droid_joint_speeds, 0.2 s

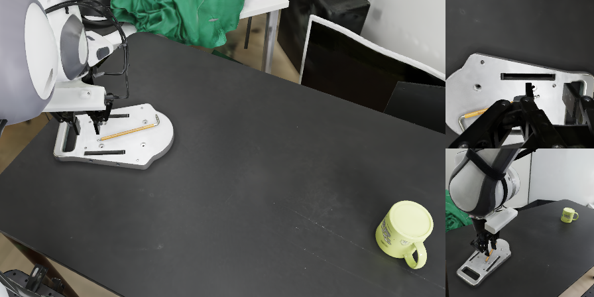R joints 26 22 7 -122 -1 139 3, 462 304 127, -10 -2 -100, -50 87 3, 38. Camera 71 -215 876, 52 25 -82, 44 -90 0

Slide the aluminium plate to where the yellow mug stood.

[0.33, 0.63, 0.03, 0.95, 0.00, -0.57, 0.36, 0.56]
